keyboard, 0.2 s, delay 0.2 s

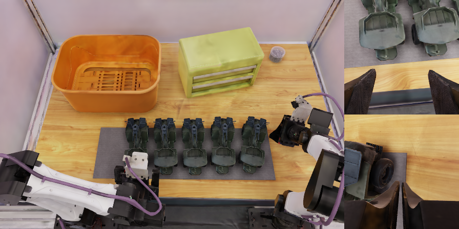R 352 928 465, -31 69 66, 92 40 2, 3. L -107 867 290, 9 51 86, 99 0 -11, 74. Camera 969, -1 86 51, 100 1 0

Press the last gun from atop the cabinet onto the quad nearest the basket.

R> x1
